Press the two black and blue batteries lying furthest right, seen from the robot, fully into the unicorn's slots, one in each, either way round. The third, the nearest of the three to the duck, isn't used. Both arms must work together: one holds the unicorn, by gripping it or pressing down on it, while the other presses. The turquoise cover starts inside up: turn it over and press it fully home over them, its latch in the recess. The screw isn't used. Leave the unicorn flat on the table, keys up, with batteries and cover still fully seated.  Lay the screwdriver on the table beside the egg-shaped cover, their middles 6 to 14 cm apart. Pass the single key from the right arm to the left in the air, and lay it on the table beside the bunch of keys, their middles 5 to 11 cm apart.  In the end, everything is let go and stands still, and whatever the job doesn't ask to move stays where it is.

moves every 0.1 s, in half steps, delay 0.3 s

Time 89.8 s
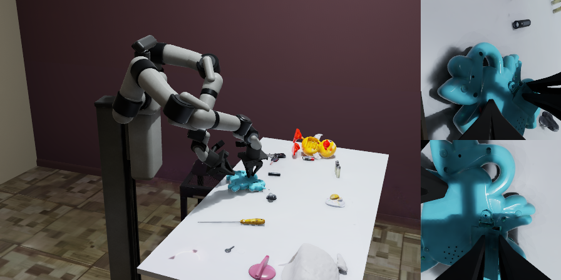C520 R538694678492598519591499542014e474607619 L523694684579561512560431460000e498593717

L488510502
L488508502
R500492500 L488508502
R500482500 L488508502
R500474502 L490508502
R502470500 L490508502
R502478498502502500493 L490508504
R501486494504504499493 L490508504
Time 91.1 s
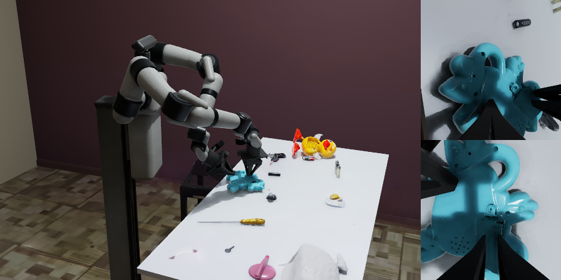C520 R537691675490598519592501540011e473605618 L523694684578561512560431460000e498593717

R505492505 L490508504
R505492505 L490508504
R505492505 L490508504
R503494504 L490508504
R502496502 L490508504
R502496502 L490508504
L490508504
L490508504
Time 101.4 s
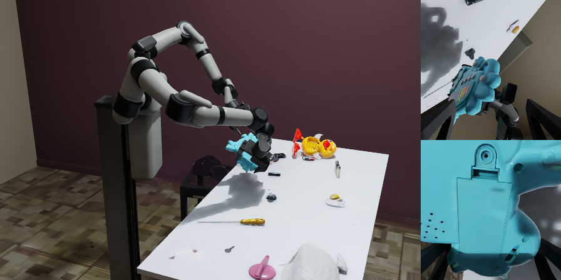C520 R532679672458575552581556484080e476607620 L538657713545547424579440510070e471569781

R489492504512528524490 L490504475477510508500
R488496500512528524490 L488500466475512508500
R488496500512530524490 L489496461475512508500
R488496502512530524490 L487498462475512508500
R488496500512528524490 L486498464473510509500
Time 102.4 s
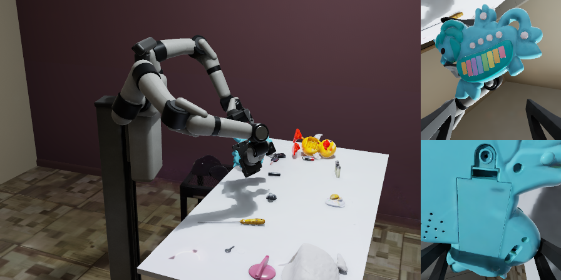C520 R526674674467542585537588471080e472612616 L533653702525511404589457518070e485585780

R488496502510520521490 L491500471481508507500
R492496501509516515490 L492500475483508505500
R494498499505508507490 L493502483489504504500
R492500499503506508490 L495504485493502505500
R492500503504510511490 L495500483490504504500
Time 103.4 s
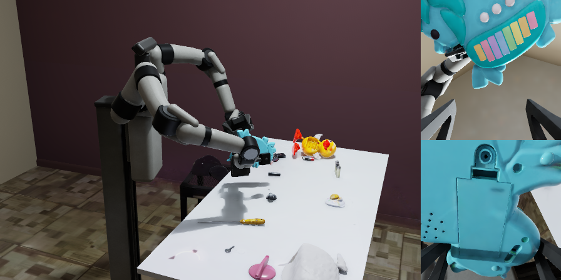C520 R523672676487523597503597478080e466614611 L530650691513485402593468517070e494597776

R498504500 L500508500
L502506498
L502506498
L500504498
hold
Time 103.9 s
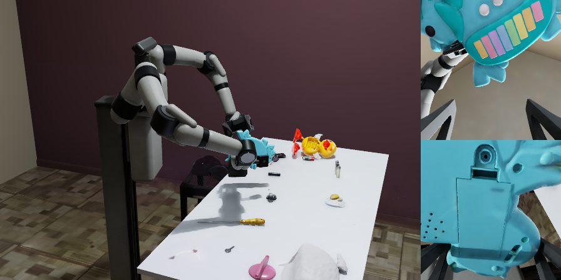C520 R523672675490521597499598479080e465614610 L529649689511481402594469516070e495601776

hold
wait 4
L503502481500502502500
L506500464
L503500469500504502500
L502498473
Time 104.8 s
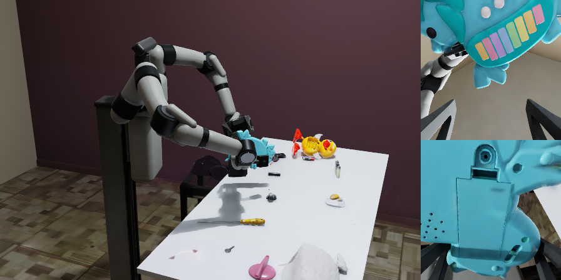C520 R523672676490521597499598479080e465614610 L529650689511482402594470517070e496601776

L502500475
L502496473
L501496484
L504498487
L506498485
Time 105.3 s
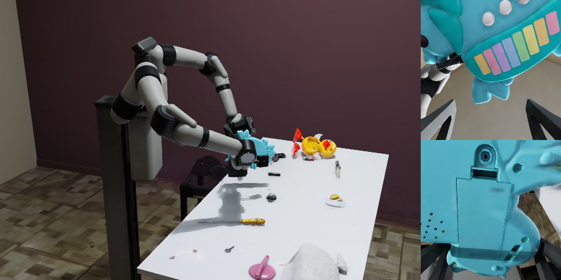C520 R523672676490521597499598479080e465614610 L530650682510482402595472514070e498602773

L505496481
L503496483
L503496483
L504496487
L503496493498500500460e504494485
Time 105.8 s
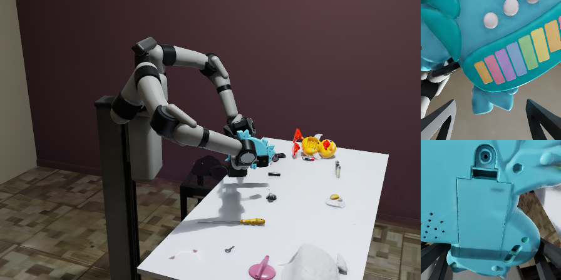C520 R523672676490521597499598479080e465614610 L530650678509482402595472514070e499602771

L504496497500500500460e504494487
L502498500500500498460
L502496500500500498460
L502498500500500498460
L502498500500500498460
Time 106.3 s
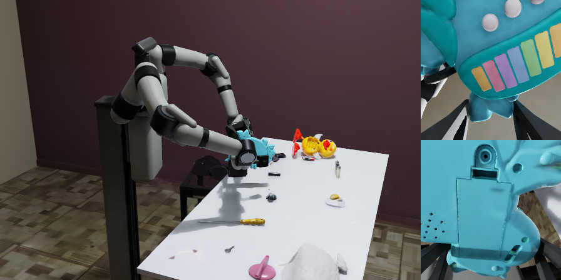C520 R523672676490521597499598479080e465614610 L530649677510482402595473515043e499601769

hold
hold
hold
hold
hold
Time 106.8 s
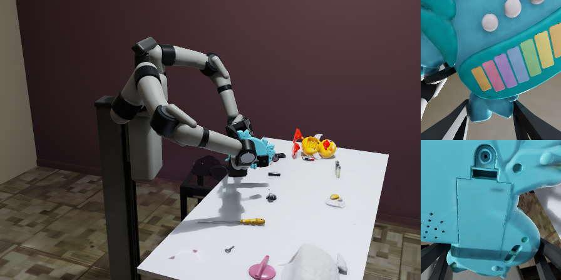C520 R523672676490521597500598479080e465614610 L530649677510482402595473515043e499601769

hold
R500502500500500500514
R500502500500500500511
R500502500500500500510
L496502499
L496502499
L496504501
L498504500
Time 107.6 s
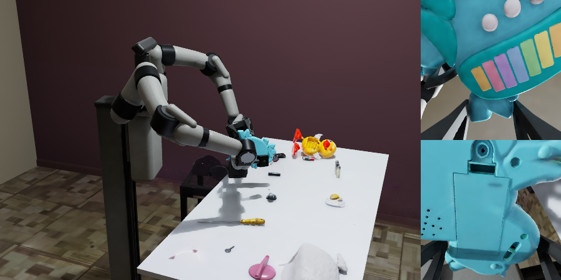C520 R523671676490521597500598479089e465614610 L531649677510482402595472515043e499601769

R503496471
R506490442
R508492452
R506492452
R504488442
R507490458
R499504456489496496460 L504504499503488506490
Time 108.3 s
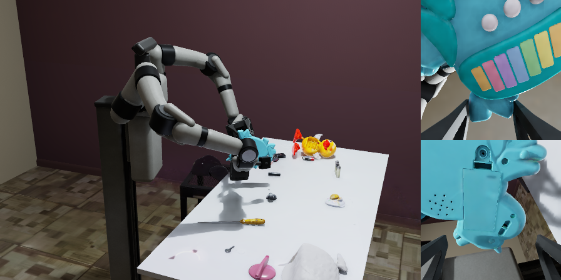C520 R523670667490521597500598479089e464613609 L531649677510482402595472515043e499601769

R492514441480488489460 L510508500506476509490
R495508446482488489464 L507510503507478507490
R496506442482490487484 L516508509507476507490
R493514434479488485500 L517508507508472509490
R494512440482490489500 L513506506505478507490
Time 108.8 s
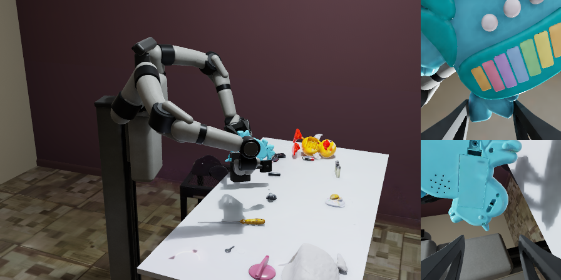C520 R523671653485531594506595470041e463611609 L531650676521484404594477525043e498599770

R494510440480490489500 L514508508507476507490
R493512434477486486500 L517510507508470509490
R494508442482490487500 L511506506505476507490
R494510438482492487500 L513506508505476507490
R492516430477488486500 L518508511508472509490
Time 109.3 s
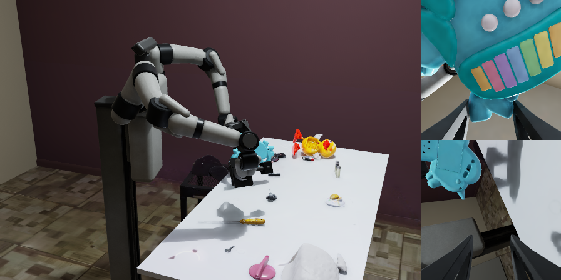C520 R521675640480548586519588456037e461607608 L534651676540490409589482541043e497596771

R492512441480490489500e494480503 L513508508508478509490
R494510438480490489500e492480503 L513508508508476509490
R499510431477486486500 L518510509508470509490
R500510441479488485500 L512508508507476507490
R495512436480490487500 L511508506507478507490
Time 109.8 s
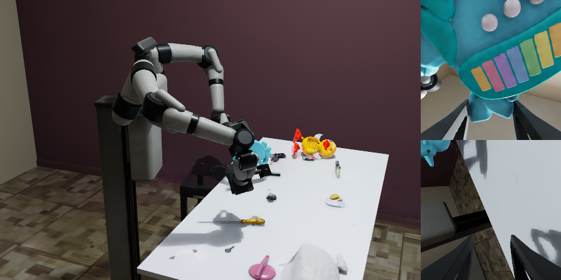C520 R517679623477565573533575443037e457602608 L537652676561499420579487560043e495593771

R492516428475488486500 L513510506508474509490
R492514441480490487500 L509510505506478509490e499502504
R491512437480490487500 L506504499506480509490e501504504
R495514432475486486500 L511506502506474511490
R492514441480488489500 L512514510508476509490
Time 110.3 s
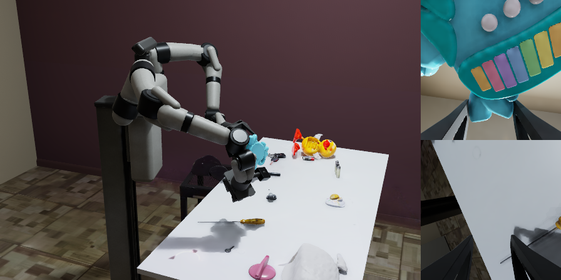C520 R516682607479580557547559435037e454600607 L539655677576508435565489575043e495591771

R492514441480488489500 L511510504506480511490
R493518432477488486500 L508510499507480517490
R490518441480490489500 L506508499507484515490
R486518440480490491500 L506508501507486515490e501506506
R491518433478486488500 L511512502509482519490e501506506
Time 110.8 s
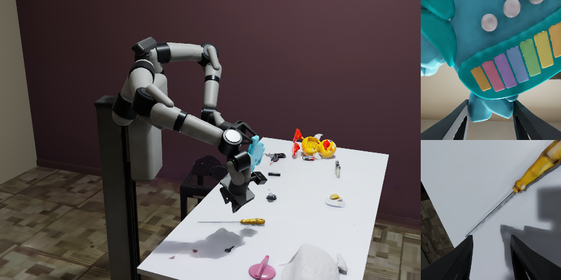C520 R516684593483590540560542432037e451599606 L542656679585518451551492586043e495591770

R492516442480488489500 L509512505507484517490
R487516437480490489500 L510518510507484519490
R490518431478488488500 L509518507508484523490
R487516437480490489500 L509510503507486519490
R487516437480490489500 L507512505507486519490
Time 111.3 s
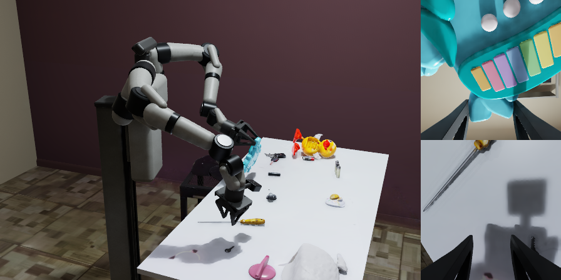C520 R514688577490597520572521433037e447598604 L544659678587536466538494592043e496591769

R490516431476488488500 L505516505508484523490
R488516439480490489500 L504510499507488517490
R491510469491496495500 L506514501510486521490
R494504491 L511522506511480529490
L514518502509478529490
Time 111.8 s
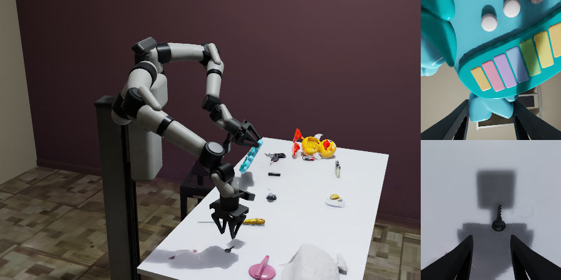C520 R512691561500600501579500439037e444599604 L547661679583552480526496596043e497590768

L511522502511480529490
L509528503511484531490
L511530502510488533490
L512540502508498535490
L511548502506504535490
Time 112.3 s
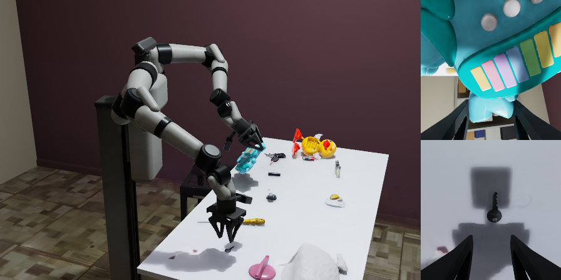C520 R511692560500600500579500439037e443599603 L550665680568573499510492599043e500592763

L511556502502508536490
L510556498500510538490
L510556498502510538490
L508554497502512538490
L503554493500512538490
